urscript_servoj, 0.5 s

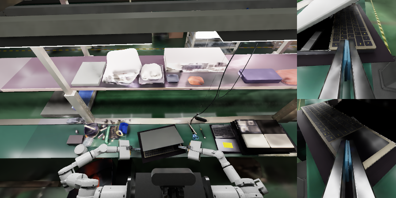R joints -93 55 77 -101 93 55 -72, 385 -180 42, 33 84 -44, 93 -37 0, 0. L joints -104 -42 147 -107 -105 30 77, 363 191 60, 14 -90 -42, -99 -16 0, 0. Camera -42 73 1251, 64 2 -77, 0 -100 -3
servoj([-1.6206, 0.9530, 1.3433, -1.7602, 1.6166, 0.9576, -1.2587]) # right
rq_move(255) # right
servoj([-1.8238, -0.7358, 2.5605, -1.8643, -1.8328, 0.5211, 1.3374]) # left
rq_move(255) # left

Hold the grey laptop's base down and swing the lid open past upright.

servoj([-1.6213, 0.9646, 1.3402, -1.7344, 1.6228, 0.9574, -1.2878]) # right
servoj([-1.8563, -0.7739, 2.6082, -1.8763, -1.7320, 0.4826, 1.2394]) # left
